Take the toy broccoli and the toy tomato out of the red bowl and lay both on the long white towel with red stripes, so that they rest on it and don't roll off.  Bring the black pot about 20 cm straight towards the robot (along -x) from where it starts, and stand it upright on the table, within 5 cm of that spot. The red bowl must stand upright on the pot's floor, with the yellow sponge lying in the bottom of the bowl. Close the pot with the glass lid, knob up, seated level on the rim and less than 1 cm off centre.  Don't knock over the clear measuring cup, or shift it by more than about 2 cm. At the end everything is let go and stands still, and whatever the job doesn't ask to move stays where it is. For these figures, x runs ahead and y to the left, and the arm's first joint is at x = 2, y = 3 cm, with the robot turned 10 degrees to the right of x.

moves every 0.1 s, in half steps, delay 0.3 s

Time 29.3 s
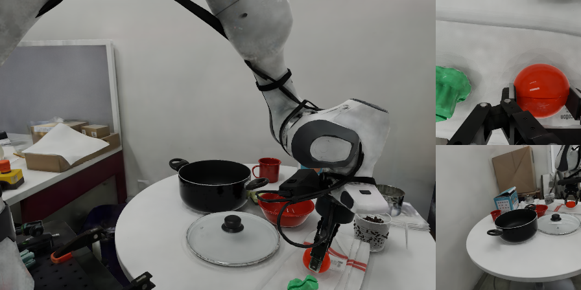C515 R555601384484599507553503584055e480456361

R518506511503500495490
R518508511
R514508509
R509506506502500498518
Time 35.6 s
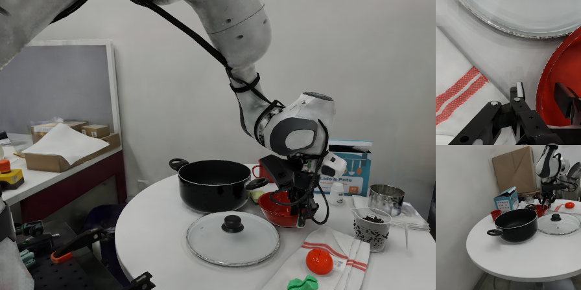C515 R555600426497599515481485597040e479461369

R498498498500500500460
R498498498500500500462
R498498498500500500472
R498498498500500500482
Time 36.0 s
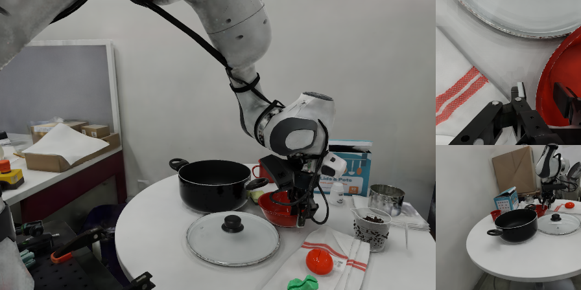C515 R555600426497599515481485597033e479461369

R498500498500500500489
R497500496500500502489
R497502496500500502489
R497502496
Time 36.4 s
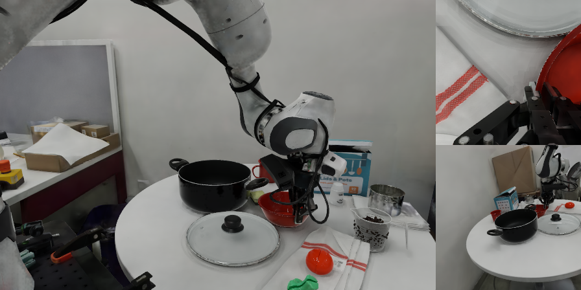C515 R555599426497599515481485597011e479461369

R497502496
R497502496
R497502496
R497502496
R497502496
R497502496
R497502496
R514484487
R530466478
R564448461
R591434447
R583400455500496500491
R561374470500496500493
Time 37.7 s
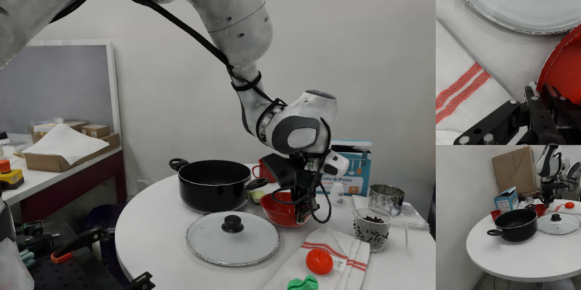C515 R557598424497599515482485597009e479461368

R531352490500494500495
R507332507500492500495
R482328524500490500495
R462332532500490500495
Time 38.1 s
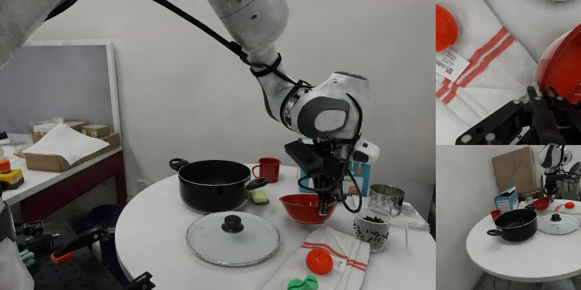C515 R568586417497599515484484597005e480458364

R426372558500478500495
R395412578498468498495
R373454590498460498495
R366480596498458498495
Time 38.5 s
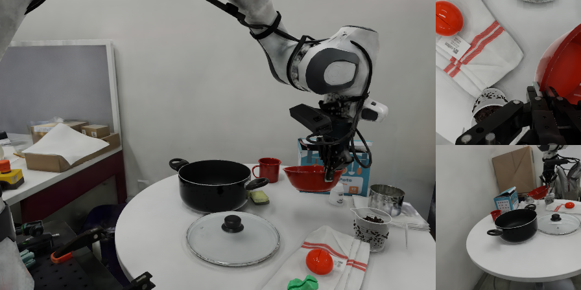C515 R569564419497599516481484597005e474448362

R368490594498456498495
R374490592499456496495
R380488593501458494495
R382488595503458493495
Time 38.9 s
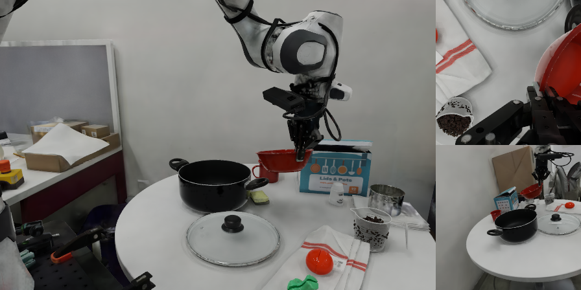C515 R552557433493599514466485593005e466441364

R382488595503458493495
R382488595503458493495
R384488594503458493495
R385486596503458495495
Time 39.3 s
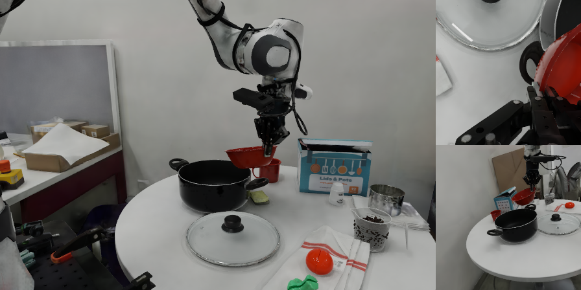C515 R533559448490599511448485584005e461439369

R402494583503462495495
R422502570503468495495
R456502543503478495495
R483502526503486495495
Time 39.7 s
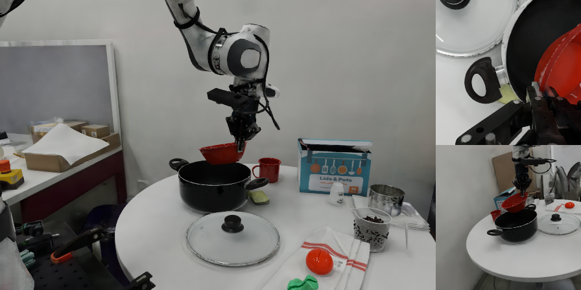C515 R515560462488599509433486573005e457439373

R501498516505490497495
R507496513505492497495
R507494513505494497495
R507494515505494497495
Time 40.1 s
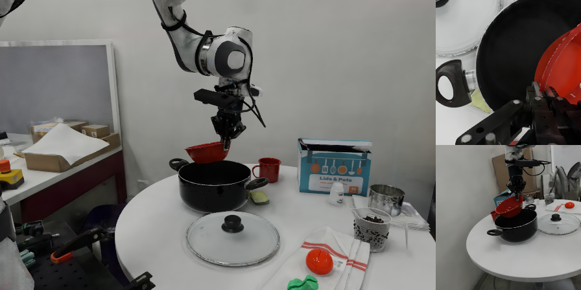C515 R506561467488599507427486567005e455439376

R504494511504496497495
R502496510
R500496508
R499496506
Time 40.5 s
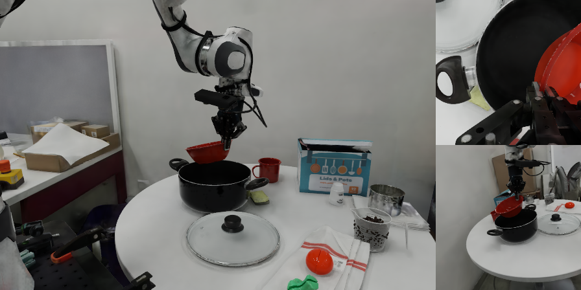C515 R507560468489599508426486565005e455439376

R501498504
hold
hold
hold
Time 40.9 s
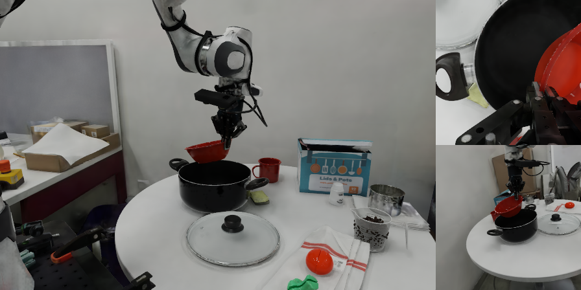C515 R507560469489599509425486565005e455439376

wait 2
R500526498
R499552496
R499578496
R500598498
R501586496
R502588498
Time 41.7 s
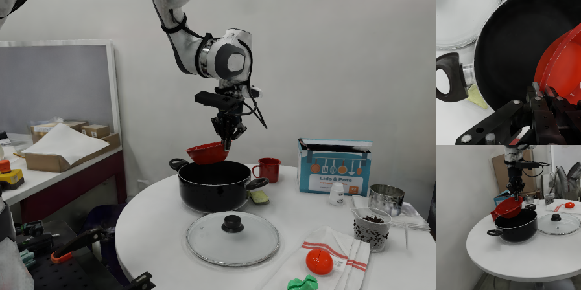C515 R507563469489599509425486564005e456440377

R504582497
R504570499
R504564501
R505556503
